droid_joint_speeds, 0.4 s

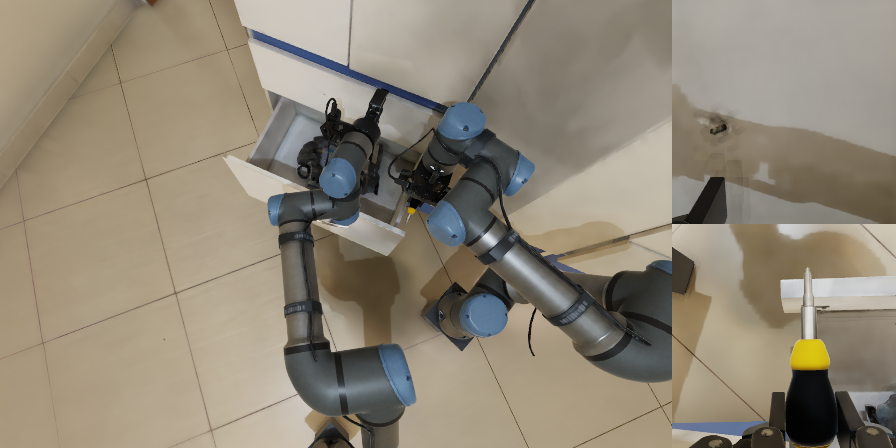R joints -88 -72 -103 -99 101 252, 350 -377 403, -7 18 -98, 94 33 0, 27. L joints -127 -135 -52 -17 61 -77, 585 -480 472, 33 -87 -37, 12 -35 93, 88. Camera 293 -14 1269, 18 -19 -97, -71 -70 0

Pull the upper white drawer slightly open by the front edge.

[0.00, 0.00, 0.00, 0.00, 0.00, 0.00, 1.00, 0.04, 0.14, -0.24, 0.09, -0.03, 0.02, 0.00]
